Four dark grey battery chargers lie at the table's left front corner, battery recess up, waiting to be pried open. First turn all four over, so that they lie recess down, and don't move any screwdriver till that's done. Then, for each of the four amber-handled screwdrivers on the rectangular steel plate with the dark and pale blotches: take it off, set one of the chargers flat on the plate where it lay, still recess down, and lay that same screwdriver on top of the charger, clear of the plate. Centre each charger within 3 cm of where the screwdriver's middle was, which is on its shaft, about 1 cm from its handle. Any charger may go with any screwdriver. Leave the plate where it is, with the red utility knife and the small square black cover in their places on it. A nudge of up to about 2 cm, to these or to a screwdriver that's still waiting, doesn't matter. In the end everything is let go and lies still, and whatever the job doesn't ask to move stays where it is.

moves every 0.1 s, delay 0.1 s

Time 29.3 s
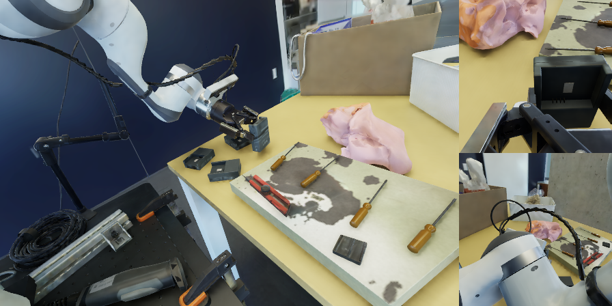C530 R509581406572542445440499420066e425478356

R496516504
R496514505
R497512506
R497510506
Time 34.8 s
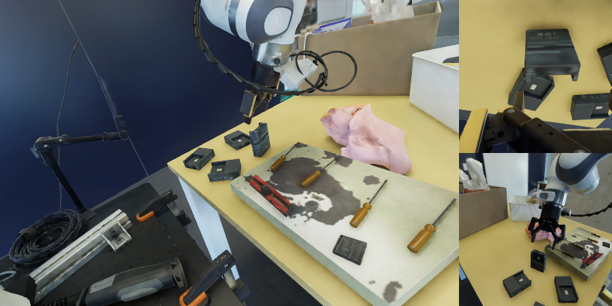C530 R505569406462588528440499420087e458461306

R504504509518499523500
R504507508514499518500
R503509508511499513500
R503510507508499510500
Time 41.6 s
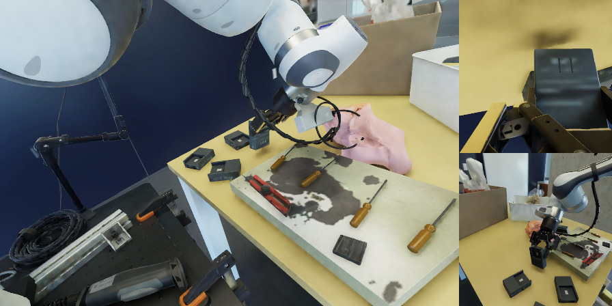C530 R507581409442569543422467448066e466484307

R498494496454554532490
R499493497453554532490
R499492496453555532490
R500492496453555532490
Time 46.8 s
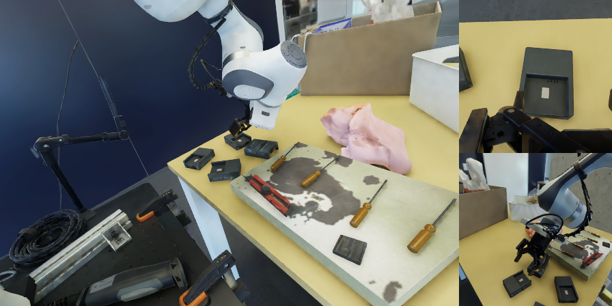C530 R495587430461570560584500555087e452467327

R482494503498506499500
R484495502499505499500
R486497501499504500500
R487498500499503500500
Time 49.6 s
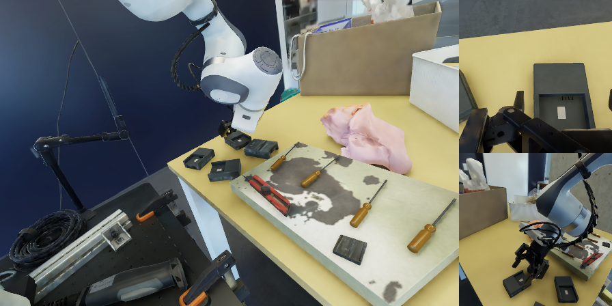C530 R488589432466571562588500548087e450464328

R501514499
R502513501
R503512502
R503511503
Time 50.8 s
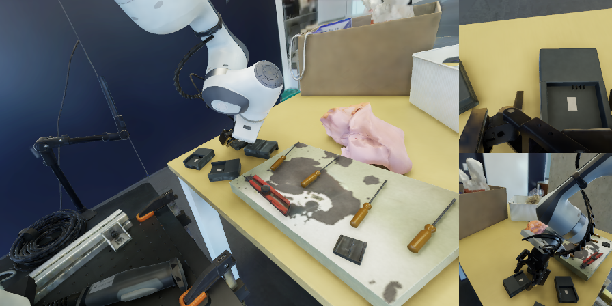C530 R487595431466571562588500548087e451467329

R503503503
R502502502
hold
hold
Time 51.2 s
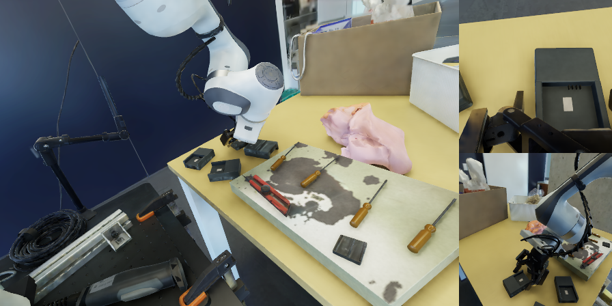C530 R488596431467571563588500547087e451468329

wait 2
R499499499
R499499498
R499499498
R499499498
R499499498
R499500498499499500460
R499500498499499500460
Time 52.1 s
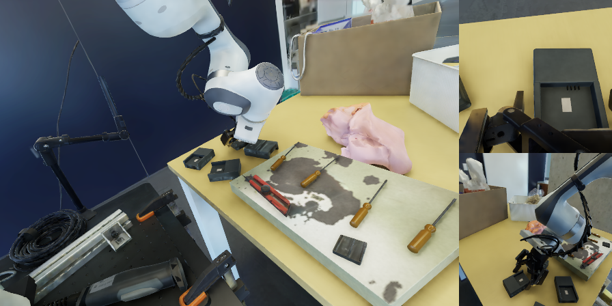C530 R488596432467570563588500547085e451469329

R499500498499499500460
R499499498499499500460
R499499498499499500460
R499499498499499500460
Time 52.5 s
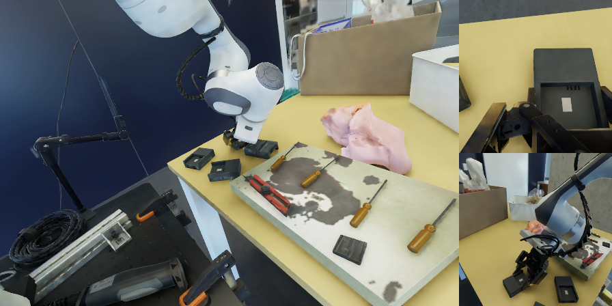C530 R488595432467571563588499547066e451469329

R499487499500498500460
R499476499500496500490
R498465500501490499490
R497457500502484498490
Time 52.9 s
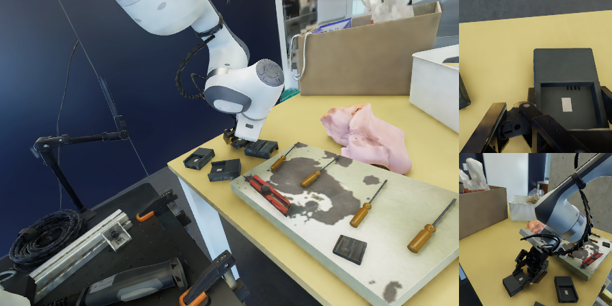C530 R489592432466571561586497551066e451467329

R498457500503480497490
R499460501504478496490
R500473501513467484490
R500486501522457472490
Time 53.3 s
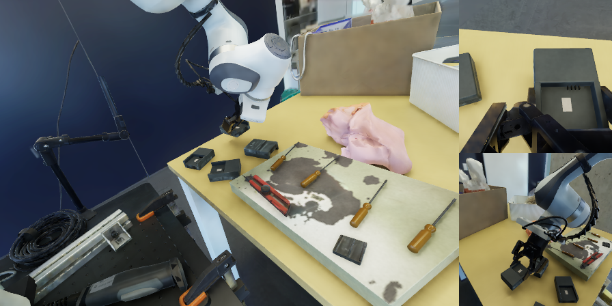C530 R488581432457572555571489569066e450463327

R499494501530449464490
R498498501534445462490
R499499502536444460490
R500500502537443460490
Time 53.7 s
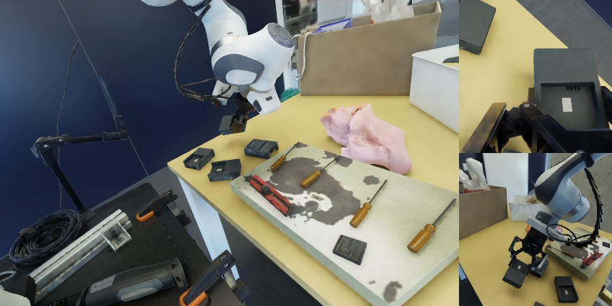C530 R488579432456572553514447584066e452463324

R501501503538444459490
R502501504538444458490
R503501505538444458490
R504501506538445458490
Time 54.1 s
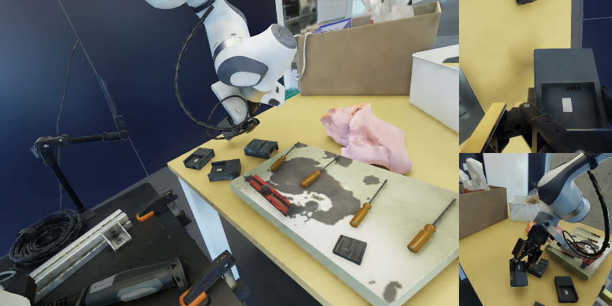C530 R487579431454572552452430554066e455465320

R505501507539445458490
R505501507539445458490
R506501507540445457490
R507501507540445457490
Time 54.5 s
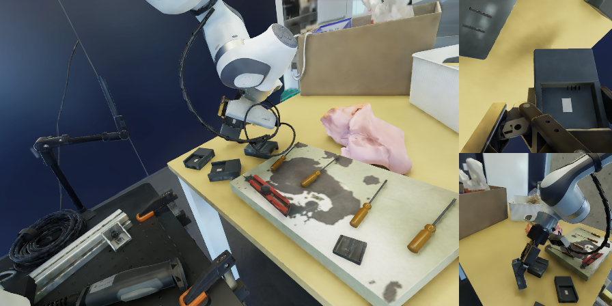C530 R487579431454572551412459479066e459469316

R507500507530457470490
R506500507521469481490
R507500508513477490490
R506499509510480494490
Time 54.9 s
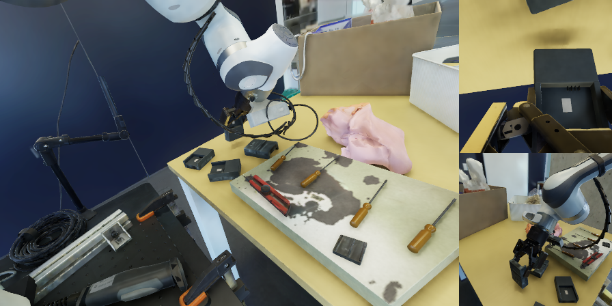C530 R487580431453572550422491439066e461472313

R507501509508483497490
R507504510507485498490
R507509510505489499490
R506511510504492499490
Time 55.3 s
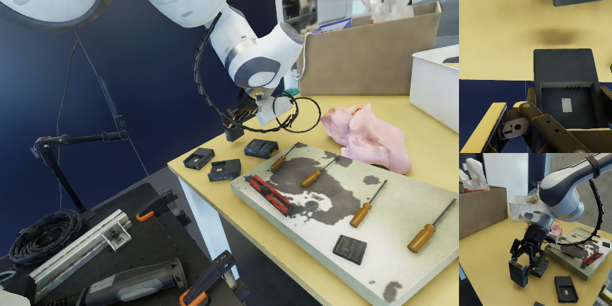C530 R487580431447572545432497427066e462476315

R506512508504494500490
R506512507503496500490
R507512505503497500490
R507512504
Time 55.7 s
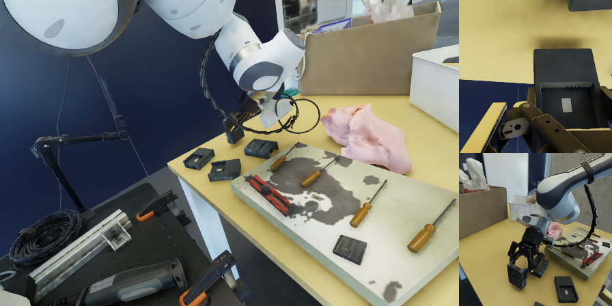C530 R487583432446571545435498424066e462480316

R507510504
R506507503
R506504503
R506502503
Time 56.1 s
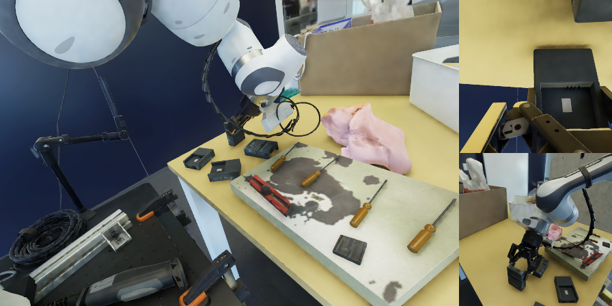C530 R487586432446571545436499423066e463482317

R506501503
R506501502
R505502502
R503502502
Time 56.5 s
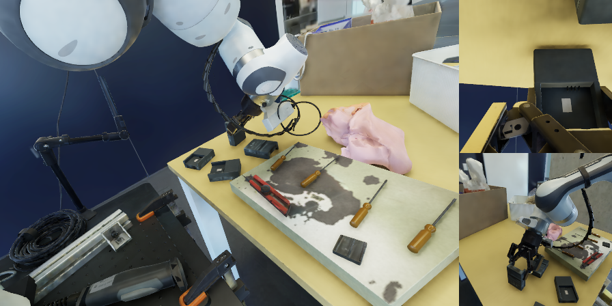C530 R488586433445571545436500423066e462483317

R501502502
hold
hold
hold
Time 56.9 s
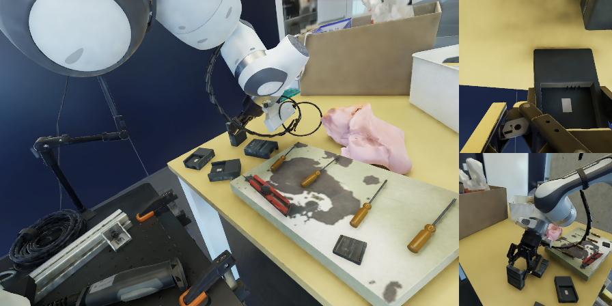C530 R488587433445571545437500423066e462484318

R499498500
R499498499
R499498499
hold
hold
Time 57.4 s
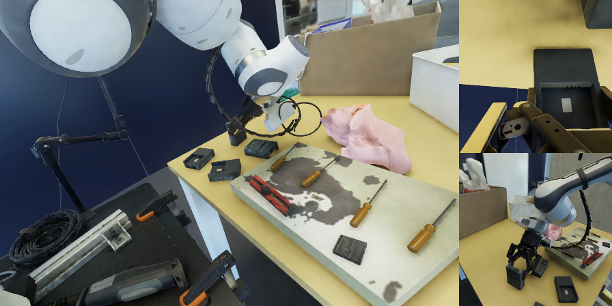C530 R488586433445570545436500423066e462485318

hold
R500499498499500500521
R500498498499500500521
R500498498499500500521
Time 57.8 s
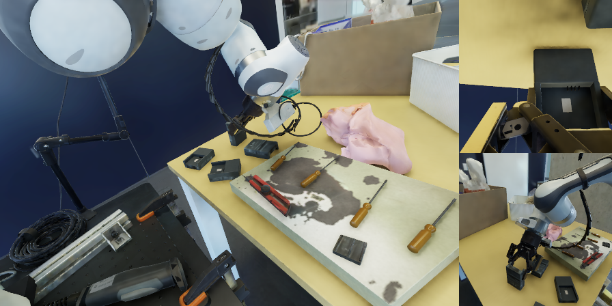C530 R488586433445570545436500423073e462484318

R500498498499500500514
R500497498499500500505
R500497499
R500486499
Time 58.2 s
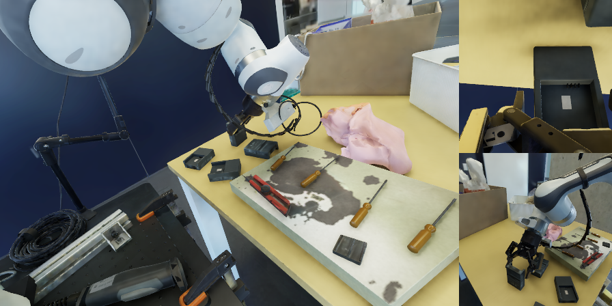C530 R488586433445570545437500423087e462484318

R500475499
R499460499497501497500
R498449498494501494500
R496458497489501488500
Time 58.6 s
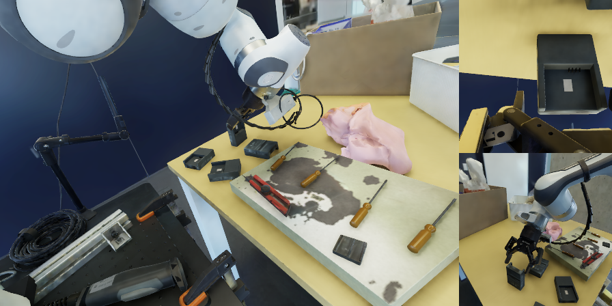C530 R490577434447572545437501423087e461478318

R494470495485501484500
R494488494481500479500
R496501495480501476500
R498506497480502475500
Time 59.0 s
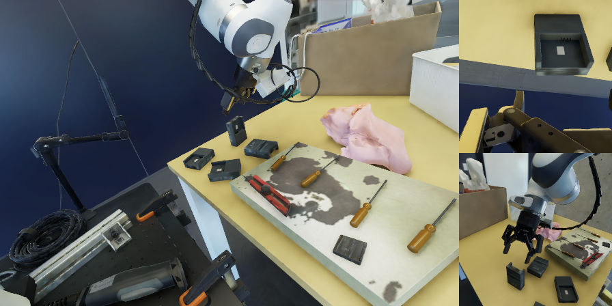C530 R489569433456583534438499422087e456467320

R500507498481502475500
R502506499481502475500
R503505499482502475500
R502504500483502475500
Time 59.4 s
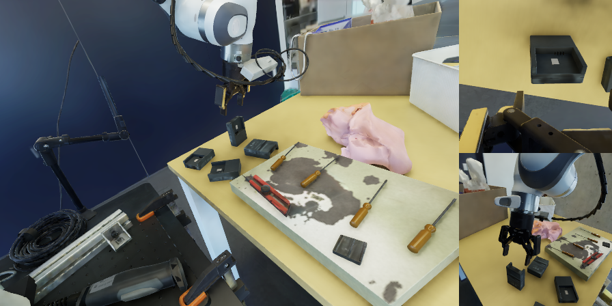C530 R489569432479597513437497422087e446460329

R501504501483501475500
R500504500483501475500
R499504500483500476500
R498504500482500476500
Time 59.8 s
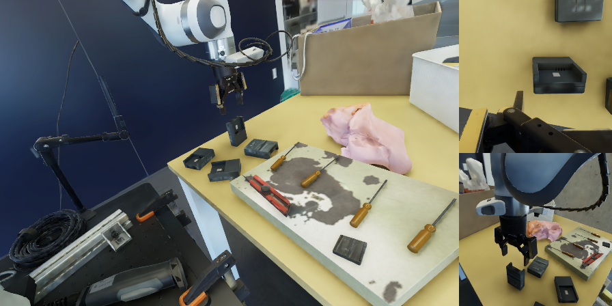C530 R490569432503600496437499423087e437457337

R499504502482501477500
R499504504482501477500
R500506506483500477500
R501511509484500478500
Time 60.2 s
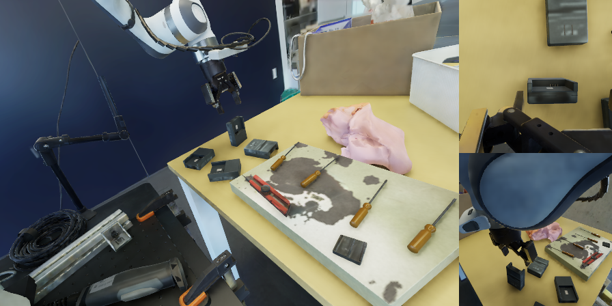C530 R489567430525594477436498423087e428458345

R501516510485500479500
R501522511489500484500
R501525511493499488500
R502526511496499491500
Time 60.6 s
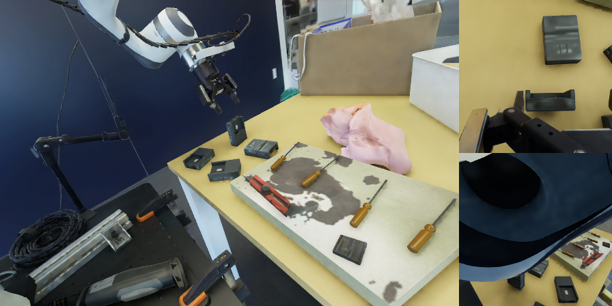C530 R489567430538586465436498423087e423462351

R503522509498500494500
R501518509499500496500
R499515509499499497500
R498513509
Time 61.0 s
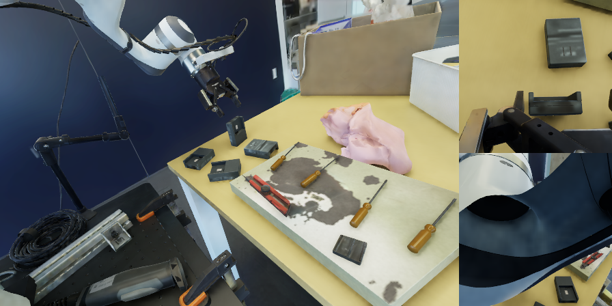C530 R491569430542583463436498423087e422466353

R497514509
R496515508
R495515507
R496511506
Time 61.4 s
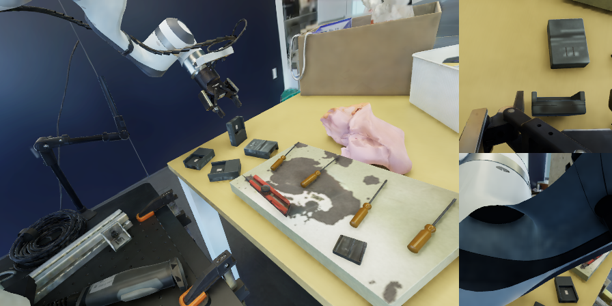C530 R490571431544582463437499423087e422468354

R498506504
R500500502
R501497500
R501496499
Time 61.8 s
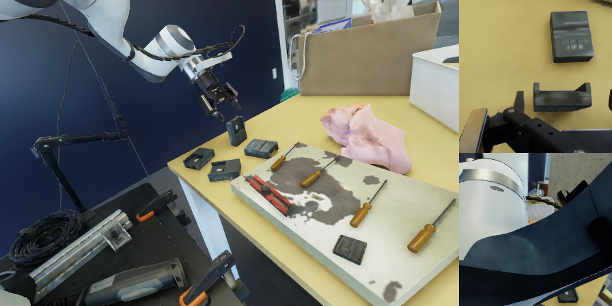C530 R490574432545581463437499422087e422470355

R500498498
R499499497
R499500497
R499500497
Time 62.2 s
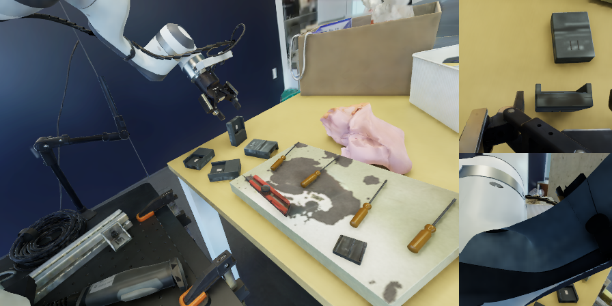C530 R490573433544582463437500423087e422470355

R498499498
R498499498
R498499498
R499499498
R499499498
R499499498
R500498498
R500498499
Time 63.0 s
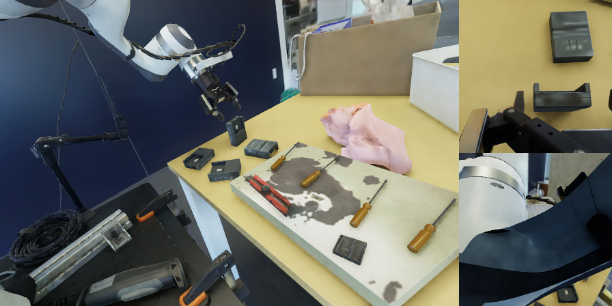C530 R490573432544582463436499423087e422470355

hold
hold
hold
hold
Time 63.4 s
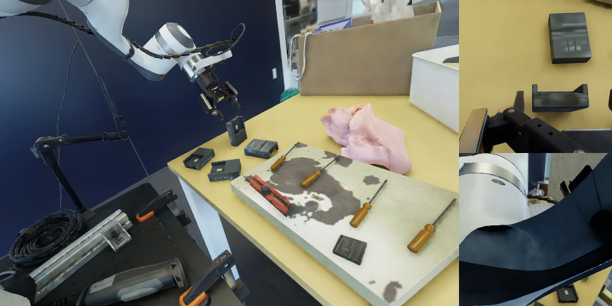C530 R489573432544582463437499423087e422469355

hold
R501510502501501500500
R501518503
R501525503
R501530504
R502530506
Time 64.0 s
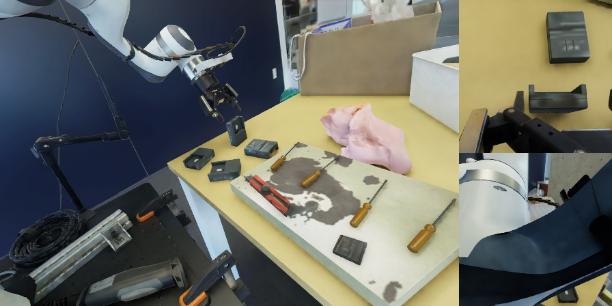C530 R489576431543582462436498423087e422470355

R503524507
R504521508502501499500
R505517509502501498500
R506517510503501498500
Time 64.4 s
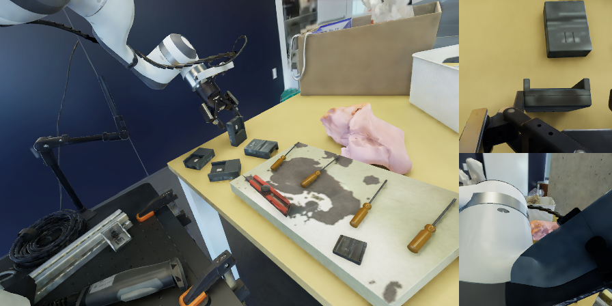C530 R488581430543582461436497423087e423472356

R506517511503501498500
R507515511503501498500
R507515511503501498500
R507516511503501498500
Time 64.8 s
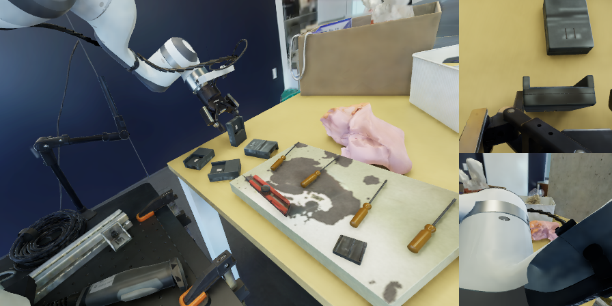C530 R488583430542582461436497423087e423474356

R506514511502501498500
R506512511502500498500
R506510511502500498500
R506508511502500498500
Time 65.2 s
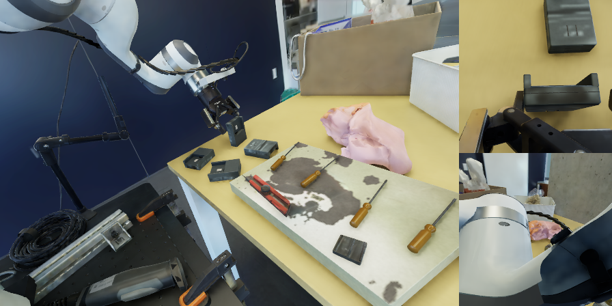C530 R488585430542582461436497423087e423475356

R506507511502500498500
R506507510502500498500
R505507509
R504505507
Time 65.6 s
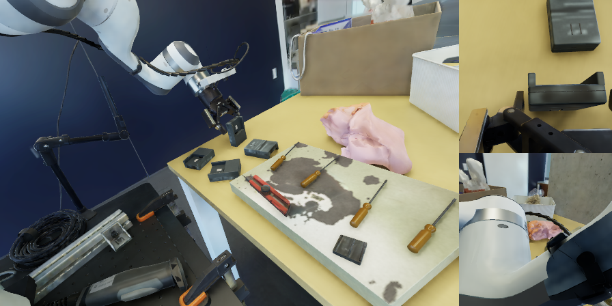C530 R489586431543582462436498423087e423477357

R502502505
R500500503
R499498501
R499497499
